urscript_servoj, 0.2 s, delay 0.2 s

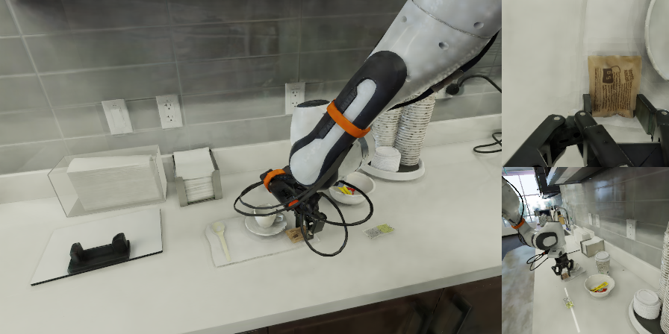R joints 17 32 -11 -120 10 151 107, 574 57 21, 0 0 -100, 95 -30 0, 48. Camera 219 508 527, 69 -54 -48, -64 -77 -5
servoj([0.2934, 0.5515, -0.1887, -2.1021, 0.1772, 2.6427, 1.8675])
rq_move(116)

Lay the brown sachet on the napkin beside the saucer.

servoj([0.2888, 0.5554, -0.1848, -2.1003, 0.1772, 2.6462, 1.8678])
rq_move(231)
